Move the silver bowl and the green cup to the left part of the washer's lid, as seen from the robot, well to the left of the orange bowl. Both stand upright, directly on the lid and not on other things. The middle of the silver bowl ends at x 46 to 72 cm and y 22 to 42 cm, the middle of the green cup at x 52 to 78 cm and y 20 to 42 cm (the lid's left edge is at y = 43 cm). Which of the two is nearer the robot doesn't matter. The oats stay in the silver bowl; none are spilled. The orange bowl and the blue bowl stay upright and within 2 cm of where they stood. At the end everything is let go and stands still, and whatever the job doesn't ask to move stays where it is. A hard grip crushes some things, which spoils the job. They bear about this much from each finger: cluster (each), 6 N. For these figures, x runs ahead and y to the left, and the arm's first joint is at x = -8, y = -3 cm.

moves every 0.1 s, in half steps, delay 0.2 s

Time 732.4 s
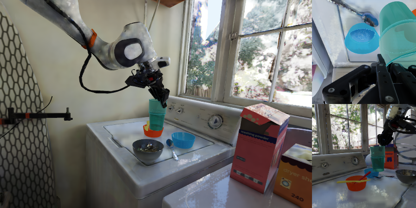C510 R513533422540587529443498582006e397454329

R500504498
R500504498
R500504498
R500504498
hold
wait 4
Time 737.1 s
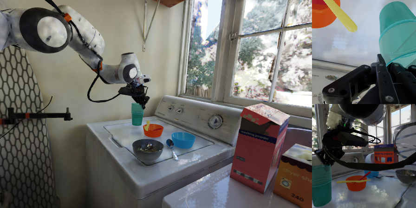C510 R484551492525588540417498556006e415475362

R509512509504504496495
R509510507504504496495
R509510507502506496495
R509510507502506496495
R509510507
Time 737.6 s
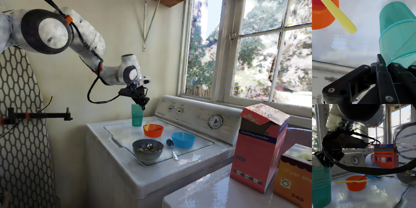C510 R484552492525588540417498556006e415475363

R507506505
R504506504
R502506502
R502506500
R502506500
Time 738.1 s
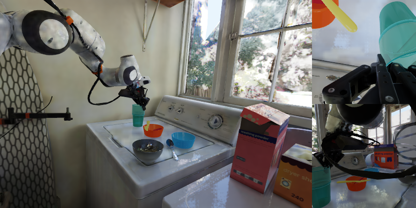C510 R485552493528587540419499558006e415476363

R502506500
R502506500
R502506500
R500504502
R500504502
R500504502
R500504502500498502535
R500504502500498502535
R498502500500498502533
R500492500500498500524
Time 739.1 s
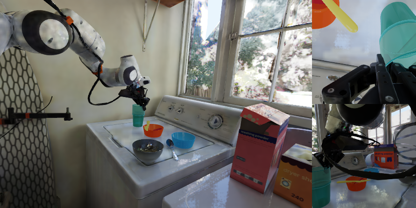C510 R485554493527588540419499558017e415476363

R493462493502498500514
R489438485502498500505
R483418469
R475404452
R479420424497498506500
